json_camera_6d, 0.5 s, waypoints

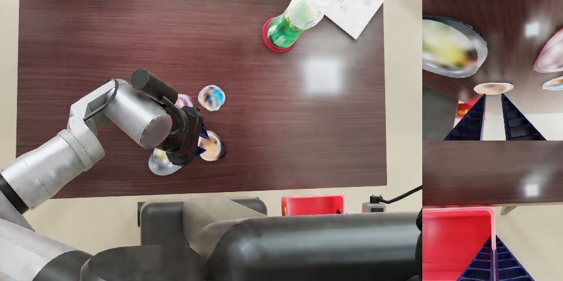R 317 177 914, -17 -47 87, 98 -2 19, 5. L -17 6 854, 35 18 92, 23 -97 10, 27. Camera 865, 18 -6 -98
{"right": {"position": [0.317, 0.177, 0.914], "rotation": [0.074, -0.884, -0.461, 0.982, -0.016, 0.188], "gripper": 0.005}, "left": {"position": [-0.017, 0.006, 0.854], "rotation": [-0.907, -0.175, 0.384, 0.229, -0.968, 0.099], "gripper": 0.027}}

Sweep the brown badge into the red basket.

{"right": {"position": [0.310, 0.175, 0.933], "rotation": [0.073, -0.884, -0.463, 0.982, -0.017, 0.189], "gripper": 0.000}, "left": {"position": [-0.031, 0.005, 0.855], "rotation": [-0.914, -0.147, 0.379, 0.198, -0.975, 0.099], "gripper": 0.027}}
